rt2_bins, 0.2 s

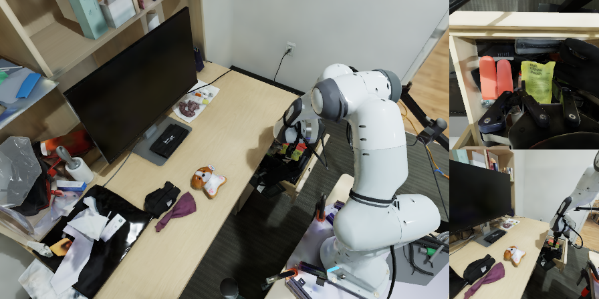R 376 -376 -97, -1 1 -100, -10 99 1, 54. Camera 158 441 1056, 35 -45 -82, -79 -61 0

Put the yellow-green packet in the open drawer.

0 130 128 121 128 128 128 214
